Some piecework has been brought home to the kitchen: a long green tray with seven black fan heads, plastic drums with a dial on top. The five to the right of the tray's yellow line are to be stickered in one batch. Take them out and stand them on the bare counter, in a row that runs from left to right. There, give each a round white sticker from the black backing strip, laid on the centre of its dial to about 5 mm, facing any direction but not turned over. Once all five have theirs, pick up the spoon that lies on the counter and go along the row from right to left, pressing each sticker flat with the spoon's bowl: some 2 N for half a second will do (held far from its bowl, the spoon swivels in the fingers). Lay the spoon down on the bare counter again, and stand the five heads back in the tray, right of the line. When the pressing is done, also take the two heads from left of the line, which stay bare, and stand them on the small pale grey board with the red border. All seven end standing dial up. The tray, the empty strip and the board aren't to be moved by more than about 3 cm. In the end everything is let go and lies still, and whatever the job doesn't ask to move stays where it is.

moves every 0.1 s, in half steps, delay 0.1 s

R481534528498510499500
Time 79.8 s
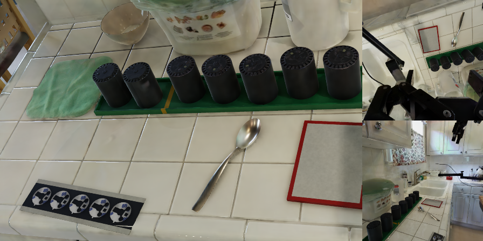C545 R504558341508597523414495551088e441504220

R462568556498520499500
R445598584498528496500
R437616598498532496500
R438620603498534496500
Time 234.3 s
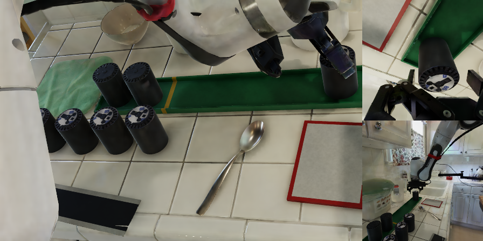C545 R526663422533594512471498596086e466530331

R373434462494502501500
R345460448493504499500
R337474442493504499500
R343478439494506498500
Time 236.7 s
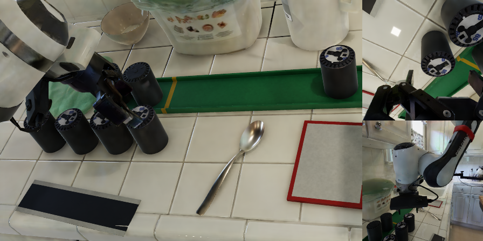C545 R434656411533594510472500596088e429518316

R499492494
R498492496
R498494496
R499498494
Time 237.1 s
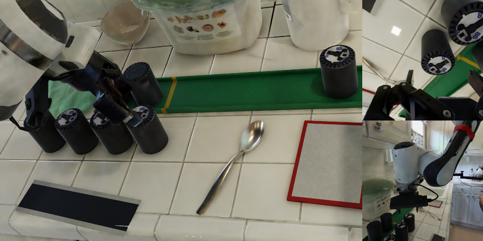C545 R434655411533594510472500596088e429518315

R499500494
R499502494
R501502493
R501502496
hold
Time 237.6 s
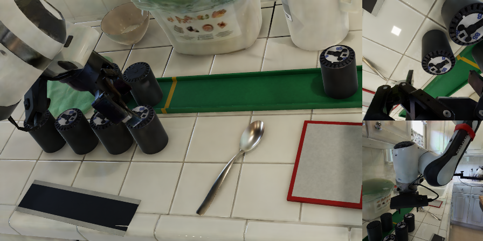C545 R434655410533594509472500596088e429518315

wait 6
R499530502
R499560502
R498588503
R497584508
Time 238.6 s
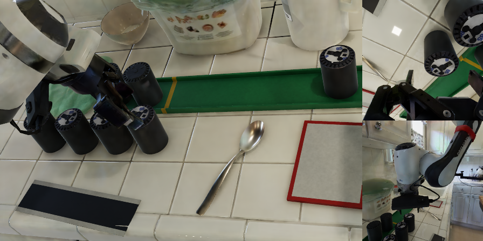C545 R434658409533594509472501596088e429519316

R495570509
R492546514
R489528517
R488518521
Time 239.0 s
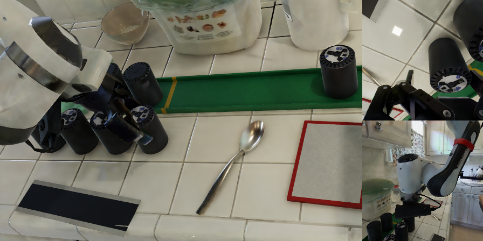C545 R435666407534594509471501596088e427523318

R488514521
R488516519502502501460
R489516517502502501460
R492516514500502503460
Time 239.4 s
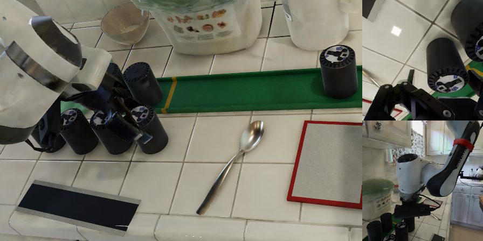C545 R434666409534594510471500596076e426523319

R493512509500502503460
R498506506500502503460
R500502503499500502460
R502464501499500502460
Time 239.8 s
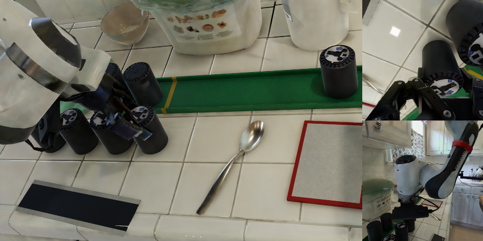C545 R434667410533594510472500596061e426524319

R501424498499500502460
R529412502
R557408501
R586414501
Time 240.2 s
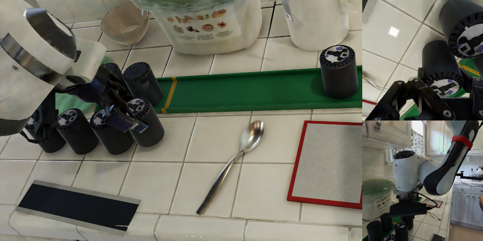C545 R434661412533594511472498596061e427522318

R577438492
R582458485496498499490
R583474484494496498490
R594480487496496499490
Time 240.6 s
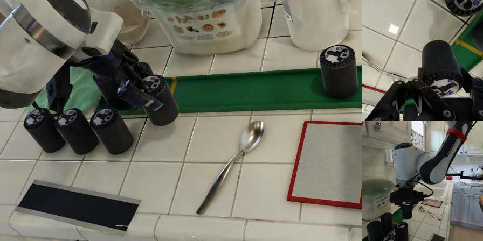C545 R444655415533594511474498596061e433519318

R575482488496494499490
R579480493497494500490
R581482497499494502490
R591482500499494502490
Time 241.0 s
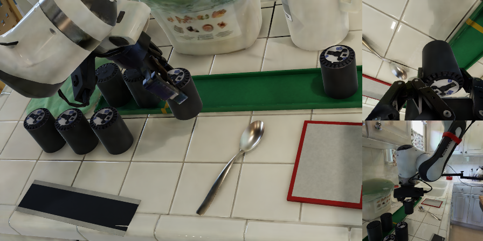C545 R456654416533594509474500597061e437518319

R574484496
R577484499
R578486500
R588488505
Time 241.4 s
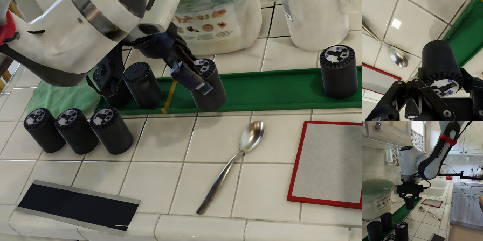C545 R468654418533594509474500597061e441518321

R570488504
R575490508
R577492512
R588494517
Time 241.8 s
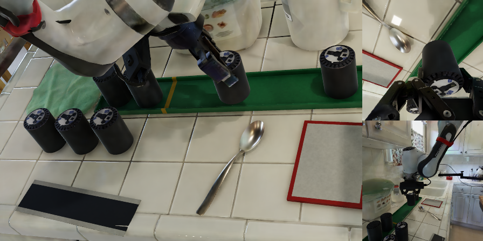C545 R479653418533594509474500597061e446519322

R570494514
R573496516
R575500518
R585500521
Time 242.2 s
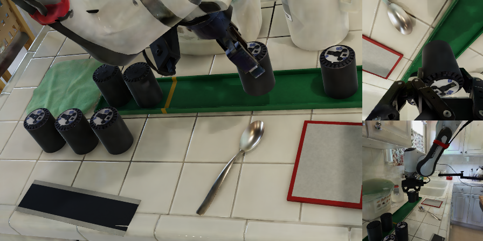C545 R491653420533594509474500597061e450520324

R567500519
R567504519
R564506519
R548506517
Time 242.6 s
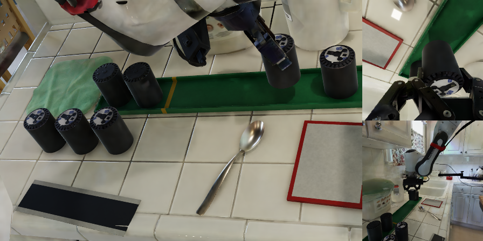C545 R503654422534594509474500597061e455522326

R530522513
R513534510
R502534507
R499532507
